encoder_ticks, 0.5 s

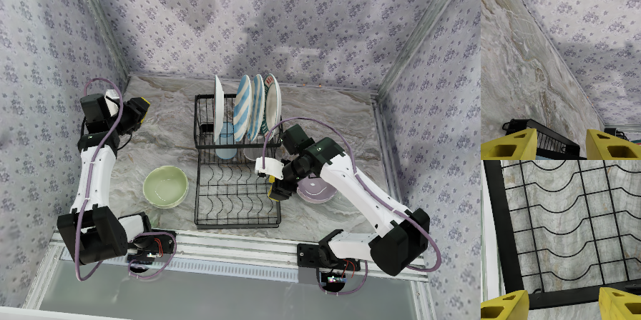R joints 38 72 65 -67 -23 -44, 156 -97 174, -6 46 -89, 100 -5 -9, 42. L joints 17 63 51 -17 35 -51, 351 323 257, 86 -30 -40, 23 -48 85, 27. Camera -195 -22 947, 49 3 -87, 9 -100 1
2486,2872,2790,1281,1783,1542,42,2245,2765,2633,1856,2445,1472,27

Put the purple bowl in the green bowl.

2311,2738,2680,1250,1748,1452,42,2245,2765,2633,1856,2445,1472,28
